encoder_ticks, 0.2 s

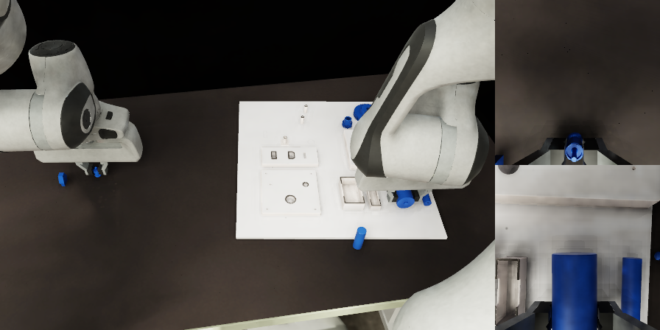R joints -10 23 -2 -148 5 172 32, 415 -347 30, 0 0 -100, -6 -100 0, 32. L joints 4 36 -4 -123 6 158 46, 555 245 19, -1 0 -100, -10 -100 1, 12. Camera -107 5 716, 68 -7 -73, -10 -99 0
1932,2311,2025,359,2108,4001,2408,32,2093,2456,2004,650,2112,3844,2575,12

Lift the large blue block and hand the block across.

1934,2300,2023,356,2107,3992,2409,23,2093,2456,2004,650,2112,3844,2574,22
